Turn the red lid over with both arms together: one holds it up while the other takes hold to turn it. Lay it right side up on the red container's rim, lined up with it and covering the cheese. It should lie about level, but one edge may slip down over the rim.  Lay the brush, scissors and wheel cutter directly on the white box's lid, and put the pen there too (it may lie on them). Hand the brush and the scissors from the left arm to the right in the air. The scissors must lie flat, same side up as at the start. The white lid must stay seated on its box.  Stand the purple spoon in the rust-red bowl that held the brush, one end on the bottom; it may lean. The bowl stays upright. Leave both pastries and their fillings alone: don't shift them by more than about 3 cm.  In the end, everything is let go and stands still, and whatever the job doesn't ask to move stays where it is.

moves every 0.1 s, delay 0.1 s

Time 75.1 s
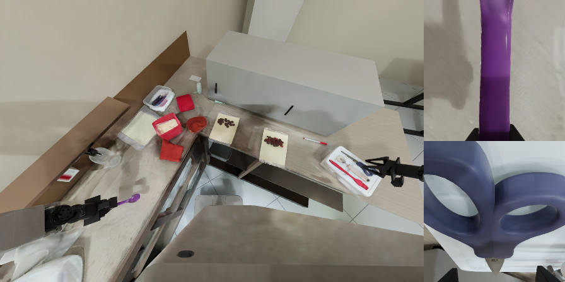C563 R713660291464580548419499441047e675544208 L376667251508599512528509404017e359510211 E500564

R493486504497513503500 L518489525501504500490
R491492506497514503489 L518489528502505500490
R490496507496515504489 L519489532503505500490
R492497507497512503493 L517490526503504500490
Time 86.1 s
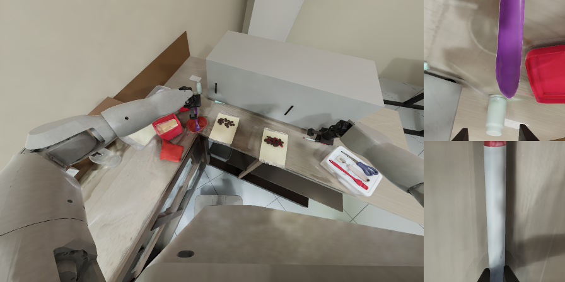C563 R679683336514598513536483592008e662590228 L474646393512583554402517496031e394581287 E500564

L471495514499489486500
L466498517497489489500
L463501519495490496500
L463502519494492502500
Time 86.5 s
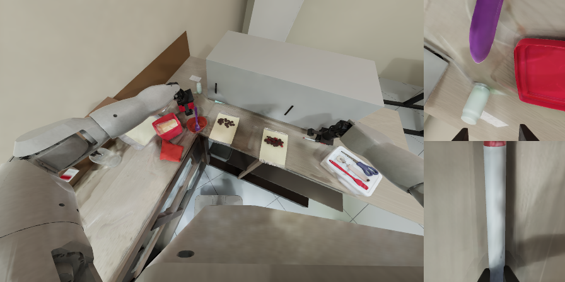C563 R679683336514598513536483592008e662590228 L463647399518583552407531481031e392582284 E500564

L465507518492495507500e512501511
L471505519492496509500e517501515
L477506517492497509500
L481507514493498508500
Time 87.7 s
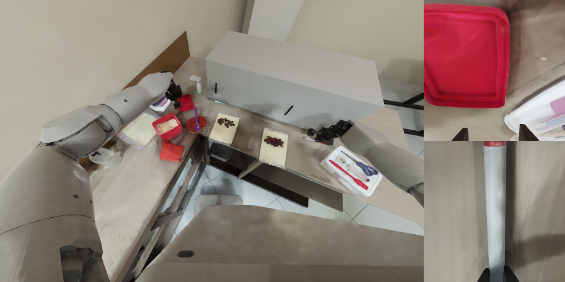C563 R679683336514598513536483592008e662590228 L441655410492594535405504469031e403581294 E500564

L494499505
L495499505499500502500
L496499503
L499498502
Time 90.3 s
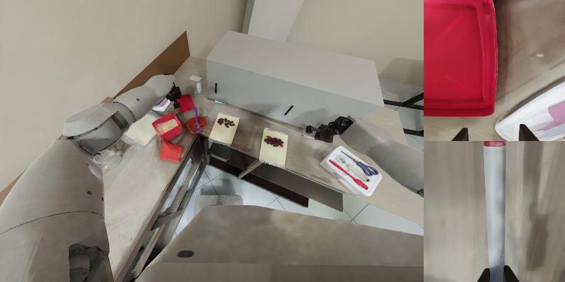C563 R672671338521596516537477590008e665584226 L436666418489593534405501468031e413584299 E500564

R502474482506505484493 L498528508
R504479475503507488493 L500523507
R513482472501509495493 L501519506
R520483471499510501493 L500517506
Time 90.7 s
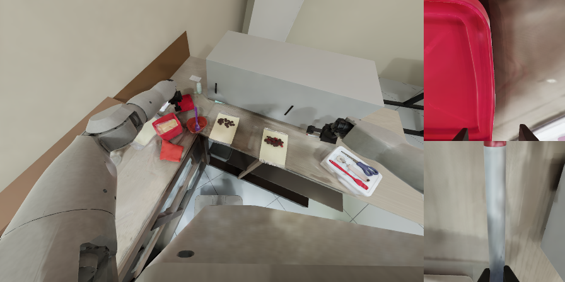C563 R672664330537591518541467585008e670575220 L435676421489593534405501468031e423588302 E500564

R526485471497510504493 L500514504
R527486473497509505493 L501511503
R527488473497509507493 L502506501
R528489471496509507493 L502502500
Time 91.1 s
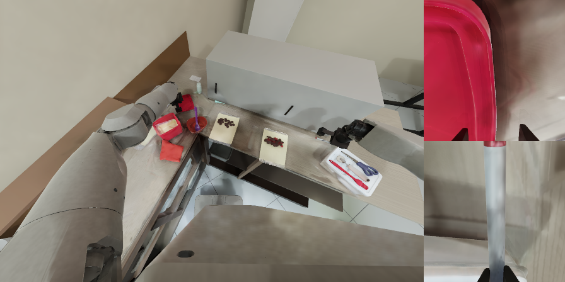C563 R679660319529595510555475580008e673562216 L434680423489594534405500468031e430590304 E500564

R531488470495510507493 L500500499499500500469
R530486472496510508493 L500500499499500500469
R527487476497509506493 L500499499499500500482
R525488477497508505493
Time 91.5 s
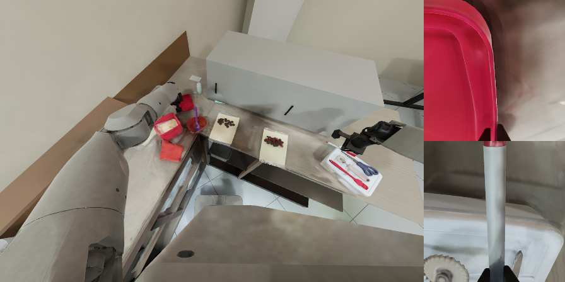C563 R689657307518598501568487572008e675549214 L435681423489594533405500468004e431590304 E500564

R520490482497507505493
R515492486498505504493
R513493488498504503493e500482502
R510493490498504503493
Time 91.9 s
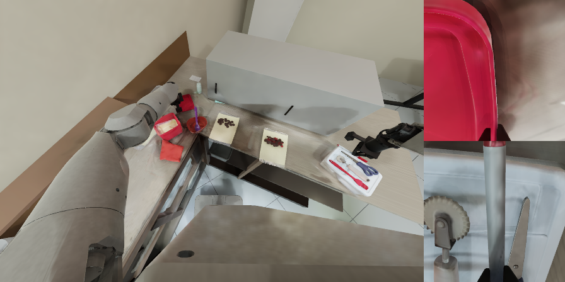C563 R694655301511599497574494567008e675542213 L435681423489594533405500468004e431590304 E500564

R510495489498503502493
R510494493499503501493
R507493496500502501493
R506494496500502502493
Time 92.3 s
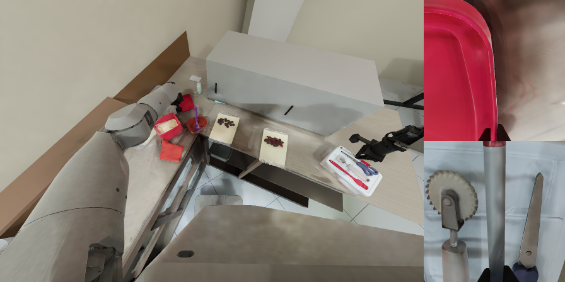C563 R697655297507600495577498564008e675539213 L435681423489594532405500468004e431590304 E500564

R506494495499502502493
R507493497499502501493
R504494500
R502495501
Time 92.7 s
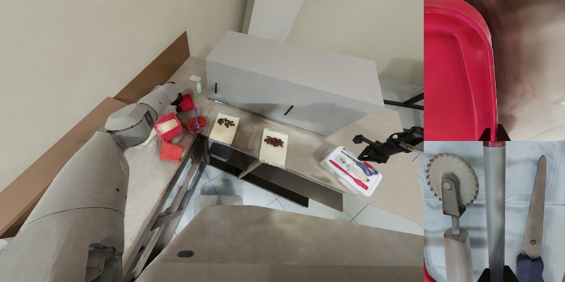C563 R699654295505600493578500562008e675538213 L435681423489594532405500468004e431590304 E500564

R500496501
R500496501
R501496501
R500495502
R500496502
R500497501
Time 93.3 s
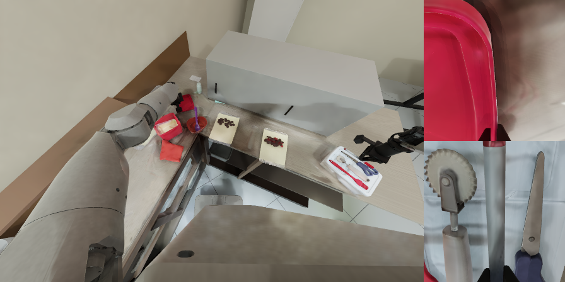C563 R699654295505600493578500562008e675538213 L435681423489594532405500468004e430590304 E500564

R500498500
R500498501
R500497501
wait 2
R500498501
hold
R500514500501501501493 L500484500
R499529500 L500469500
R499531499500502501493 L498469500
R495528497 L493462504
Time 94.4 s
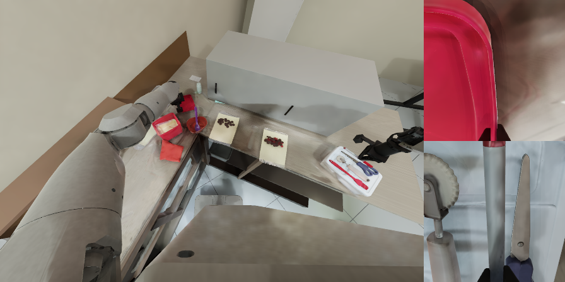C563 R700660296505600495579499561008e675543213 L437676421490595531405499470004e426588303 E500564

R497523497 L494458504501498499497
R500519498 L499461502
R502510500 L505466502500497496497
R500505499 L509472500499495494497
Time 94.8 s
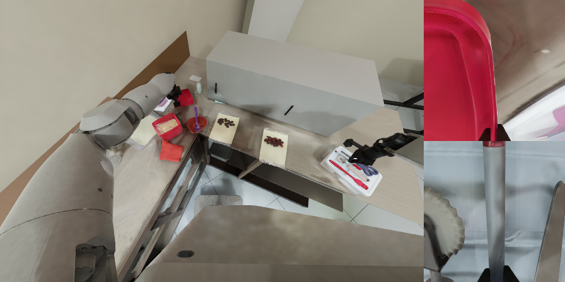C563 R698668296504600494580501561008e675551213 L436663421489595530406500466004e419583302 E500564

R500502499500500500514 L517476499498491490497e495489502
R501500499500500500509 L521479498497488488497e498491502
R500500498500500500507 L523477501498487487497
L524478500498487487497
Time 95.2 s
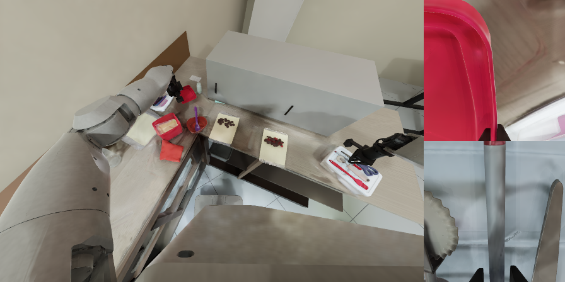C563 R699668296504600494580500561016e675551213 L443656420500597524413511452004e418581303 E500564

L525481498497487487497
L524482497497487487497
R500487500 L525485496497487487497
R500474501 L527485495497487486497
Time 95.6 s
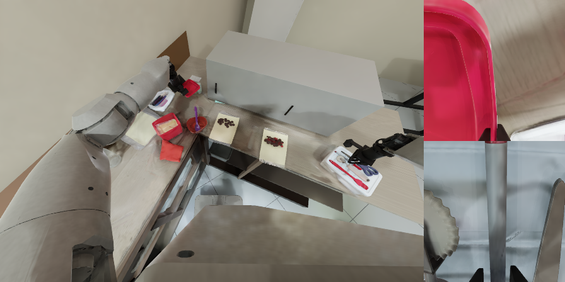C563 R698668296503600494580501560016e675549213 L453648419514597521427524437004e418581303 E500564

R496467502501500501500 L525486494498489488497
R494466505502500501500 L522488493500490490497
R481475507504500504530 L523490489502491490497
R469483508506500507530 L524491485504491490497
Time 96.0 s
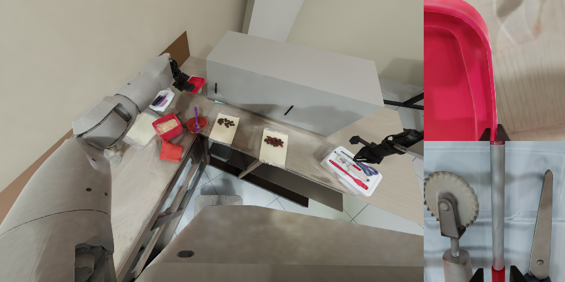C563 R696657297501600497580501560026e675540213 L465643416526594523441534427004e416584300 E500564

R463487508507499508519 L525492484505491490497
R464487508507499508500 L524494482506492491497
R465486510507500508500 L525496481507494492497
R466486511507500507500 L524498478509496494497
